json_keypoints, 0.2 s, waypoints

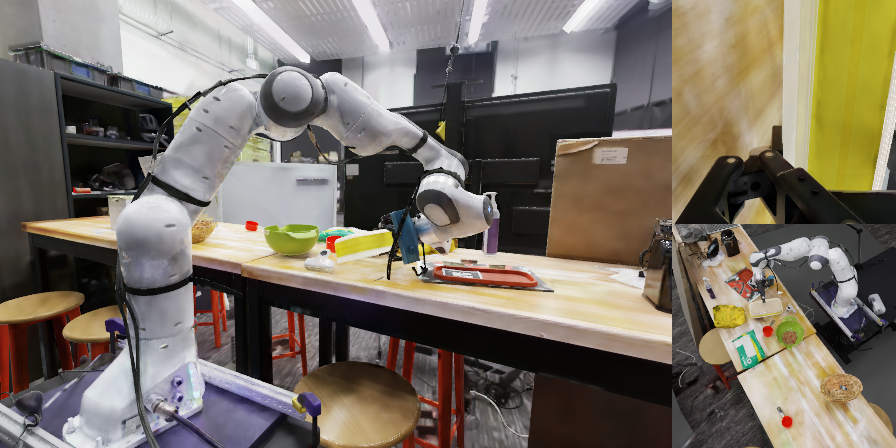R 547 -238 58, 35 87 -34, 12 32 94, 71. Camera -387 -553 239, 89 44 -13, 44 -90 1
{"arm": {"points": [505.0, -342.7, 99.1, 541.2, -252.7, 15.2, 552.3, -223.5, 100.4]}}

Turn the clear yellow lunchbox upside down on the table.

{"arm": {"points": [506.5, -343.7, 98.8, 544.6, -246.4, 34.6, 551.2, -230.7, 82.3]}}
